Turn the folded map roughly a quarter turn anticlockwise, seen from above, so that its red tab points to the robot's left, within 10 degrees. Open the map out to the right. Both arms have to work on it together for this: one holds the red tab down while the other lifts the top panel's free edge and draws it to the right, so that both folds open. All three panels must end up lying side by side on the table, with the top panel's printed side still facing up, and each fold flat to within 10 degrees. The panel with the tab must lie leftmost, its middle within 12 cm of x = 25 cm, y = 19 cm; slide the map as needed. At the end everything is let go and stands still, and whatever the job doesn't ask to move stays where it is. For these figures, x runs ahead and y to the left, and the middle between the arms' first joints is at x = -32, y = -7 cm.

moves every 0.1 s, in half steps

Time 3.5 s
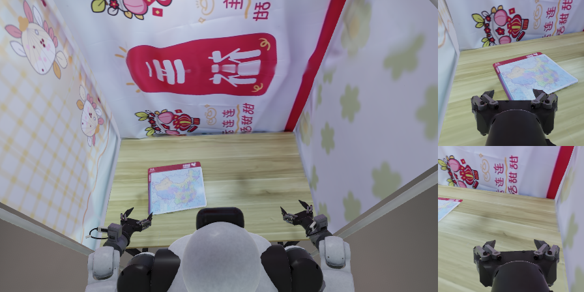C558 R576777349475556579595498532090e581736201 L414778343518558580597501478090e418731194

R474502500501496502481 L502502510501504508482
R447506499503492503482 L502504519503508516482
R410508497503488503469 L507508532502514525469
R389512495504486505478e515482496 L508510540503518532478e422490536
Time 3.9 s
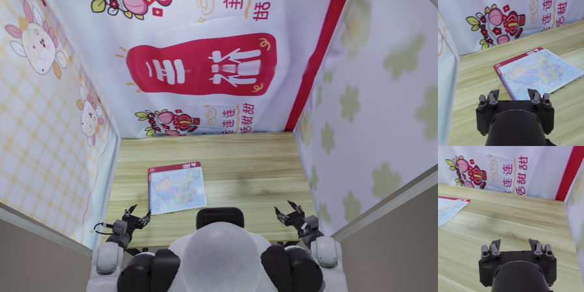C558 R567779349471555578593497536067e580736201 L414780346515560579595512473067e413731196

R377510496505484507469e524484501 L510510544503518533469e414488543
R375518493503482507479 L511516541502518534479
R376514494505482507469 L511516541501518532469
R379512497505484507478 L509514542503520532478
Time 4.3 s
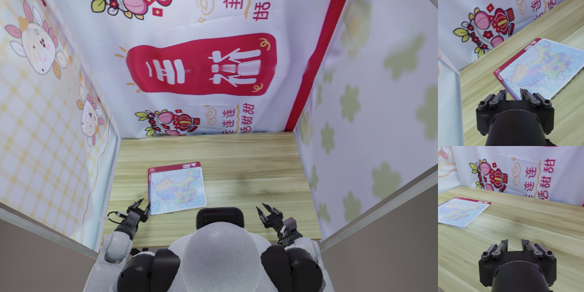C558 R540782348459551576588499548026e584737203 L416782356509561578583539460026e396730207

R377512498505484507469 L507516541503520533469
R377514498505482507479 L505518541502518534479
R379520497505482507490 L504520540502518534490
R382522498505484507500 L505518541503518533500
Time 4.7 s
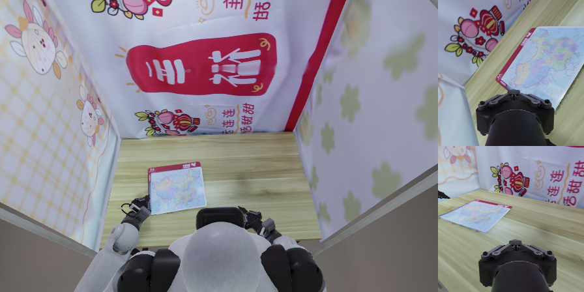C558 R516785348449546573582499558000e583745209 L416786364504561579564559451000e383728220

R382524498505484507500 L501522539501518532500
R383524500505484507500e492552547 L499522539502518534500
R383530502504484505500e490552552 L497524538503518533500
R385534501504484505500 L498526536501518532500
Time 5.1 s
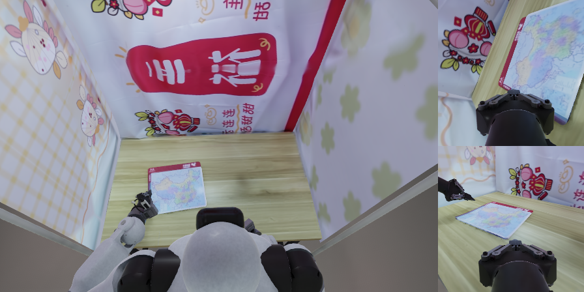C558 R493791349440541568575500566000e581755218 L415790372499560580541573445000e374726234

R397538503504484505500 L493528535502518534500
R408542504504486505500 L492526536503518533500
R434538504502490504500 L489530526503516532500e495514535
R453534503501492502500e507524543 L489528524502514530500e503520523
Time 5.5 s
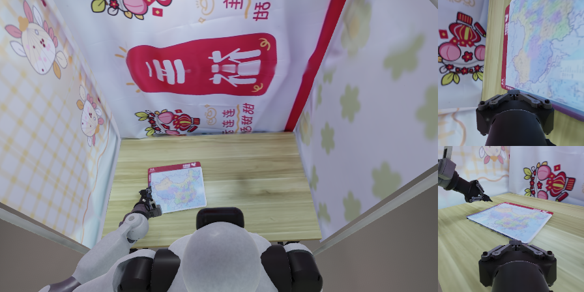C558 R477798350433538564569500572000e576762226 L413795378494558581515581443000e371726244

R476528506e519514535 L492524517500510520500
R490528502 L492516512500508515500
R497524499 L496508506501504508500e512520493
R500520500 L499504503e520528481
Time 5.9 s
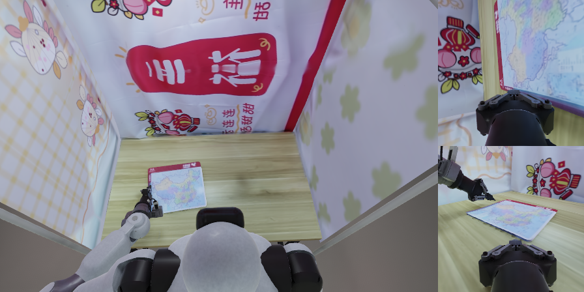C558 R475802350432537563568499573000e578764230 L412798381493557582504582443000e371729246

R498512501e512502512
R499510498e513502510
R500510496
R500510496
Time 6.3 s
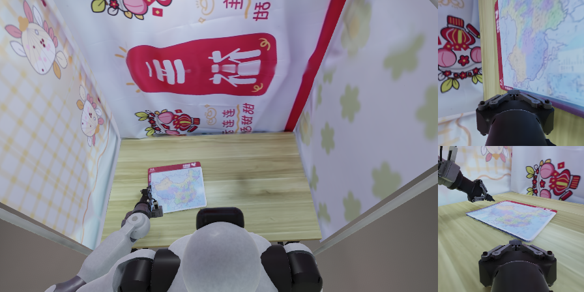C558 R475802351432536564568499573000e579764231 L412798381493557582505582444000e373731244

R500510496
R500510496
R501508497
R501508497
R501508497
R501508497
R501508497
R501508497
R501508497
R501508497 L500512500
R501508497 L503522501
R504502498 L503522501
R506496499 L501514502e527534482
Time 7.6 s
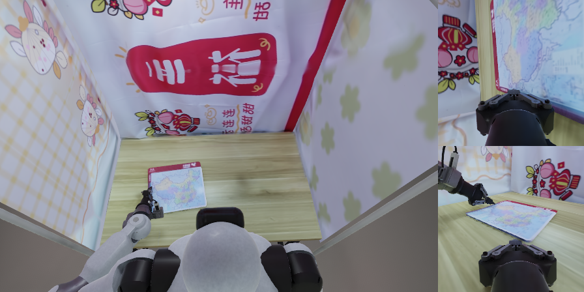C558 R475802351432536564568499573000e579764231 L412802380493557582505582443000e374733244

R505496507e515502515 L501510502e531536476
R502498514e511506521 L497510499
R505498526 L497506499
R510498533 L497504499e520520485
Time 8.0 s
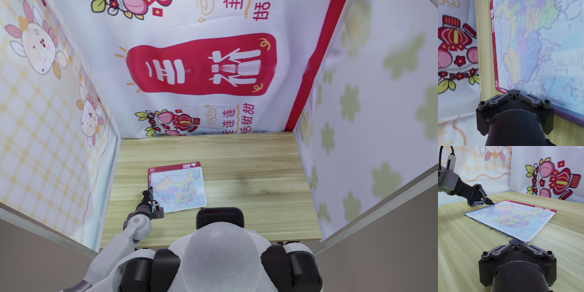C558 R475802354432537563568500574000e581766235 L413803381493556582504583444000e378738241

R519498550 L499504498e525524483
R523498564 L499504498
R523498573 L499504498
R519498570 L501504497e519518488
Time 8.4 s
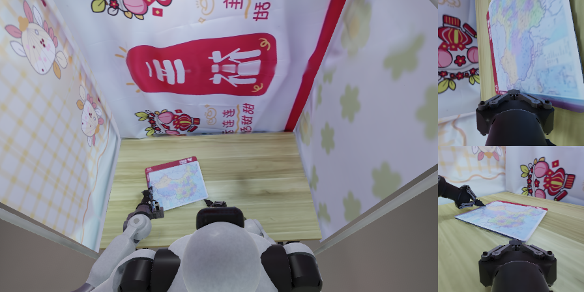C558 R479802365431537562567500574000e581769244 L412802381493556582505583444000e381741238

R515498572 L501504497e525524483
R513500571e500516561 L498504496
R508500570e501514563 L498504496
R505498567 L499504498
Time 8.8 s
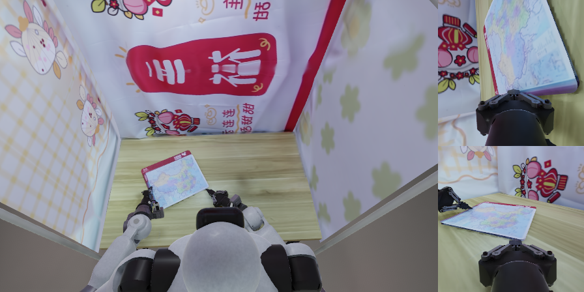C558 R480802379432537563568500574000e580772255 L412803381493556582505583444000e384743237

R500498565 L501504497e530524483
R499498568 Le533528481
R495500570
R491498571
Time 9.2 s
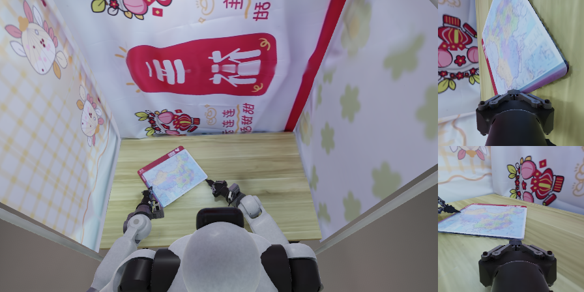C558 R480802390432537563568500574000e577775265 L412802381493556582505583444000e387745235

R487500566e492502569
R486500563e497498569 Le526520489
R480498561 Le529522487
R477500562
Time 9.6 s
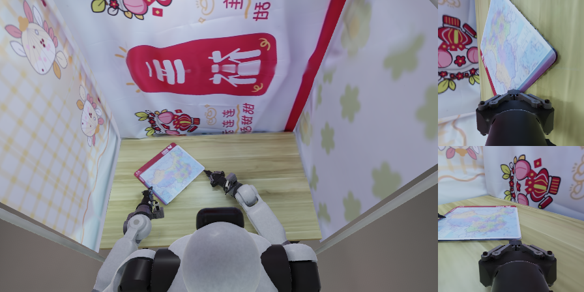C558 R476802405432537563568500573000e574775280 L412803381493556582505583444000e390748234

R471500560
R469500559e483490568
R466500558e487486571
R465500556 Le519514494
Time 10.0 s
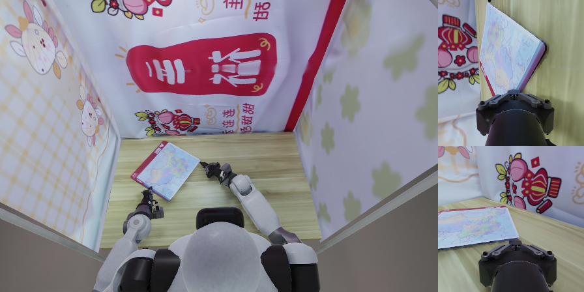C558 R471802418432537563568500573000e569773293 L412803381493556582505583444000e390748233

R461498551 Le521516493
R458498549
R455498547e477480562
R452500546e478474566
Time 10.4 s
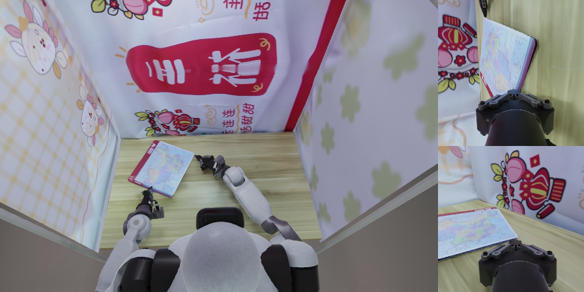C558 R463802428432537564569500573000e563770305 L412802381493556582505583444000e392750232

R450500545
R445500543
R442498538 Le515512496
R443498535e465468556 Le517512495
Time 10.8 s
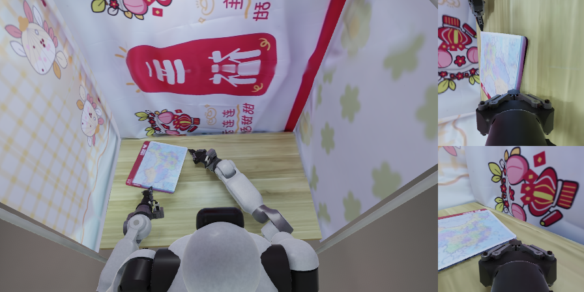C558 R453802437433537564569500573000e555766315 L412803381493556582505583444000e393750232

R453498527e480468550
R462500518
R476498506
R487498499
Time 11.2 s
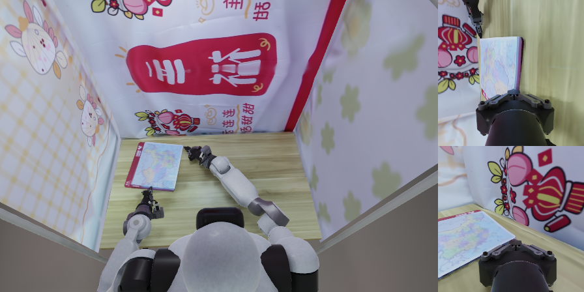C558 R448802441433538564569499573000e551761321 L412803381493556582505583444000e394751232

R492498497
R491498495
R493498494
R493498494
R494498496
R494498496
R494498496
R495498498
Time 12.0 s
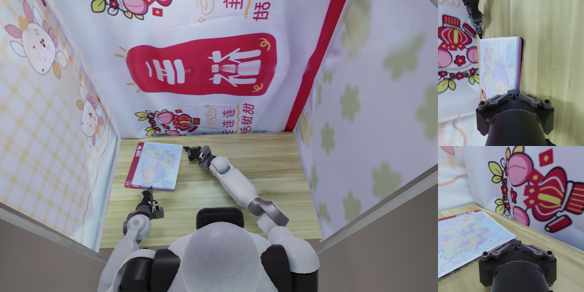C558 R447802441433537564568499573000e551761321 L412803381492556582505583444000e394751232

hold
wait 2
R499498498 L500504500
R498498494 L500506500
R483498501 L500506500
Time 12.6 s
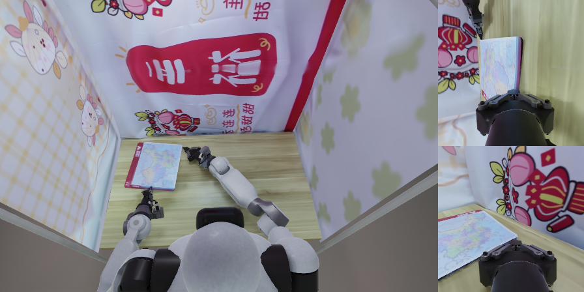C558 R446802440432537563568500573000e551761322 L412803381492556583505583444000e394751232

R470498511e488478527 L500506500
R464500513e484472535 L502506499
R470500515 L501506497
R496492500509492490514 L501506497
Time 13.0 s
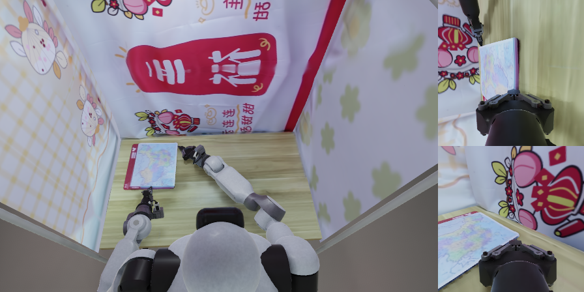C558 R440802441432538563567499574001e550757327 L412803381492556583505583444000e394751232

R522488484520484481507 L501506497
R532476462533476471507 L496492500497500499500
R528470443541468463500e598474515 L487478501496502500500
R515468428543466462505e595466518 L461468506
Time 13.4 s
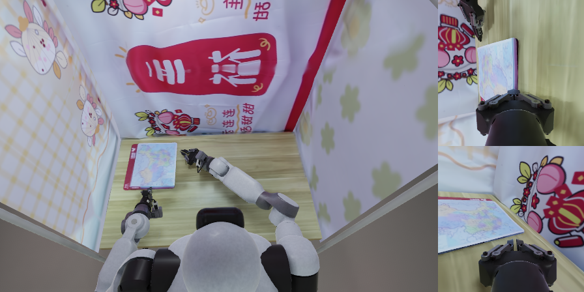C558 R445800432429540558548467581008e564754329 L411802380494559580505581441000e392749232

R511468428544466461500 L437458516501500502500e481484502
R501474421543464462507 L421458525
R502474423541464463505 L420464526503500503500
R500480424541466463507 L419476524
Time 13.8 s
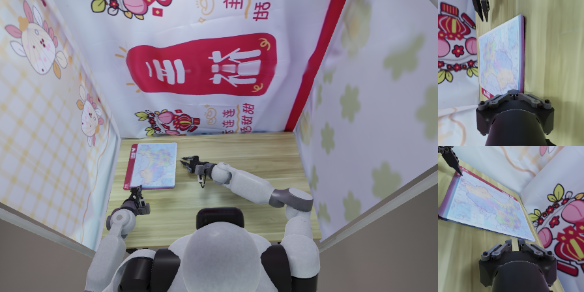C558 R446797416427544552513434574015e577746332 L398799382495561579505579439000e388746233

R498482425543466462505 L417480525503500503500
R494490420543464462500 L425488523
R495492422543464462500e522464517 L429490522503500503500
R492500430537468465500e511472515 L450496519
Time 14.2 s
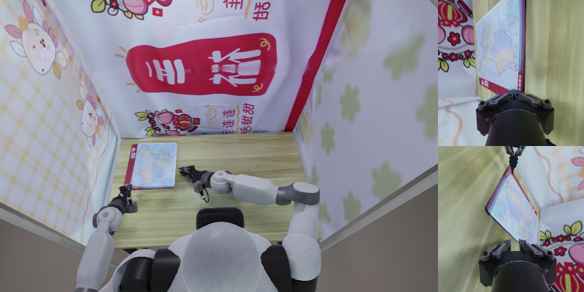C558 R446797399428550548475417549019e583739336 L385801384496562578505578438000e385744235

R489504439533472471500 L462496518503500503500
R490510461527478477500 L482498514
R492514475519484483500 L491496515
R497510493509492492500 L497498512
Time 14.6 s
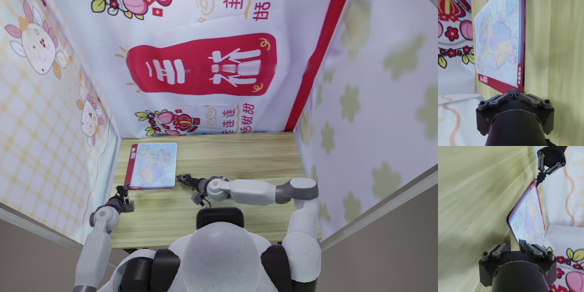C558 R444800391429553546456416531019e582735339 L382803385496562578504578438000e385744236

R499506503 L497500508
R501504506 L498504505
R503508507 L499508503
R502506506 L499506503
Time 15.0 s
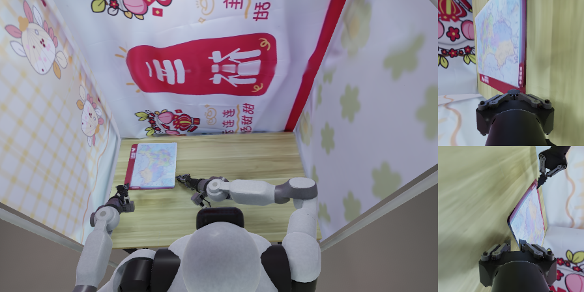C558 R443801391429553546456415529019e581735339 L382803386496561579504579439000e385744237

R504506505 L500506500
R505506502 L499506498
R505506502 L499506498
R505506502 L499506498
R505506502 L499506498
R505504502 L499506498
R505504502 L499506498
R505504502 L499506498
R505504502 L499506498
R503504501 L499506498
R503504501 L499506498
R503504501 L499506498
R503504501 L499506498
R503504501 L499506498
R503504501 L499506498
R500500500 L499506498498500501507
R497496499 L499508498
R493496499 L499508498
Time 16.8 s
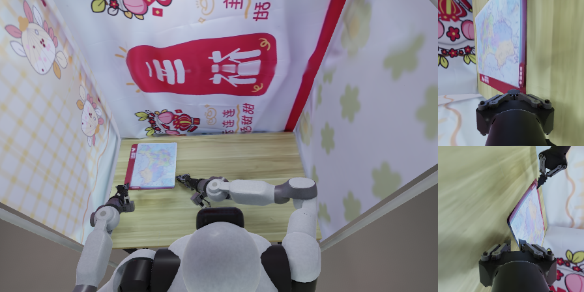C558 R443801392429553547456415529018e581735339 L382803386496561579504580439000e385744237

R488496498 L499508498
R486496497 L499508498
R486496497 L499508498
R488496498 L499508498
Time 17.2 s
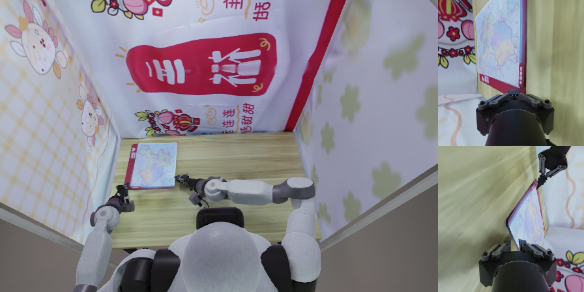C558 R441801392429553547456415529018e579735340 L382803387496561579504580439000e385744237

R488496498 L499508498
R490496498 L498508496
R490496498 L498508496
R490490498501498502500 L498508496
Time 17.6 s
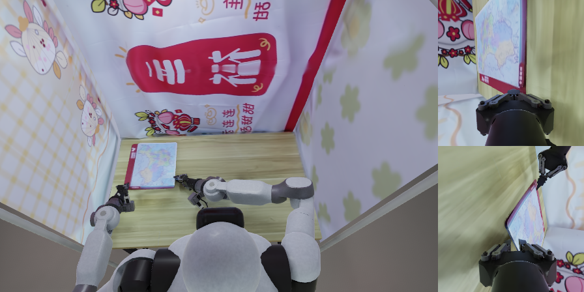C558 R440801392429553547456415529018e578735340 L382803387496561579504580439000e385744237

R490486498503498503500e503512492 L498508496
R486480497509500511500e505526481 L500508496
R481474495511502521500 L500508496
R475468493515508524500 L500508496
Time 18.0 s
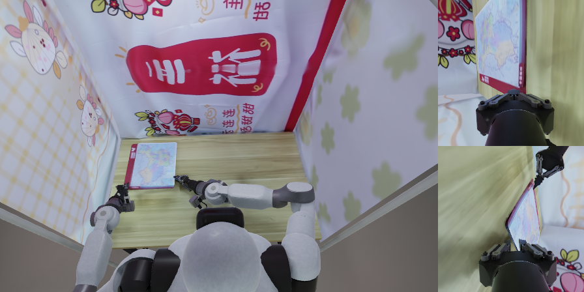C558 R440801392427547550461412526019e579740336 L382803387496561579503580440000e385744237

R469460494518514527500 L500508496
R465452489517520525500 L501508497
R475456493516526522500 L501508497
R477452497524518509500e465552463 L501508497
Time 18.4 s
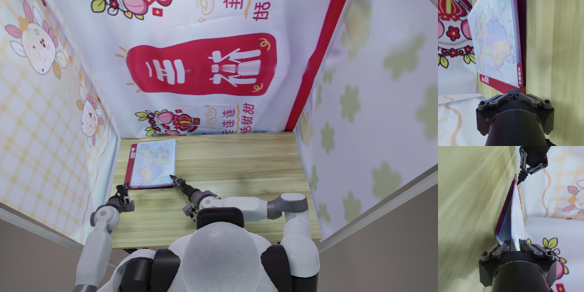C558 R435794391431527567478404516019e574751329 L382803387496561579503580440000e385744237

R483458501528512495500e467536473 L501508497
R491462508525512492495 L501508497
R490462507522510495495 L500508496
R492470506518508497500e476548445 L500508496
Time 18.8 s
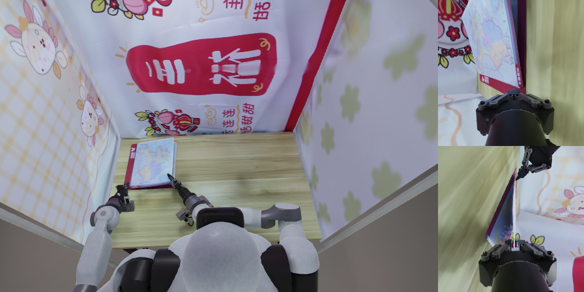C558 R434789391438519576472404501016e568759321 L382803387496561579503580440000e385744237

R496480506511506500500 L501508497
R498478505506512499495 L501508497
R498470505509520496495 L500508496
R493470499509524496495e426562399 L500508496
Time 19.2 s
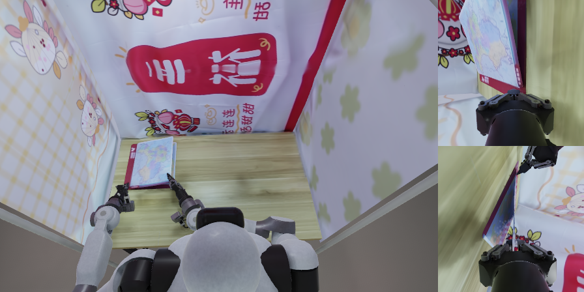C558 R434787391447516583467406497011e562768310 L382803387496561579503580440000e385744237

R496476502507526495495e419552398 L501508497
R500484504502516499495 L501508497
R501486506502506504495 L500508496
R505486511e493504490 L500508496
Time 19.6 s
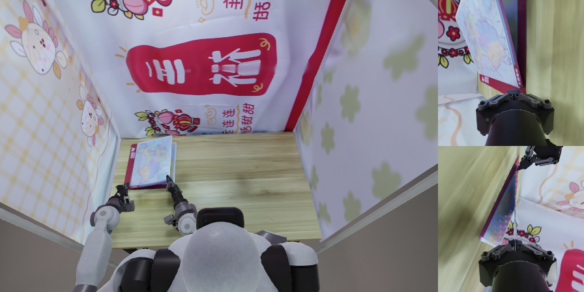C558 R433786390455516588465406499002e553774298 L382803387496561579503580440000e385744237

R504488509e494504492 L501508497
R505488511 L501508497
R505488511 L500508496
R504488509501502502507 L500508496
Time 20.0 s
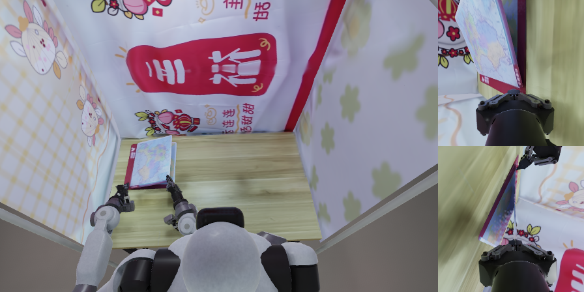C558 R433786390455515588465406499002e552774297 L382803387496561579503580440000e385744237

R503490507 L500508496
R503492507 L500508496
R502496504 L498508496
R501496502 L498508496
